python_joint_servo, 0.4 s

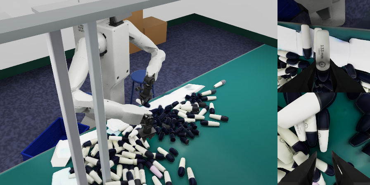R joints -55 -56 80 91 22 25 69, 536 -270 69, -9 10 -99, 48 88 5, 42. L joints 28 42 -66 -122 -43 -34 84, 313 33 89, -9 -17 -98, 20 96 -19, 35. Camera 1203 -1325 1304, -47 68 -56, 82 57 0
right.servo_j([-0.953, -0.981, 1.398, 1.596, 0.384, 0.437, 1.205])
right.gripper.move(0.042)
left.servo_j([0.490, 0.739, -1.159, -2.123, -0.756, -0.591, 1.461])
left.gripper.move(0.035)

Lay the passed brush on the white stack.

right.servo_j([-0.951, -0.983, 1.399, 1.598, 0.388, 0.444, 1.201])
left.servo_j([0.506, 0.755, -1.210, -2.096, -0.796, -0.587, 1.405])
left.gripper.move(0.024)
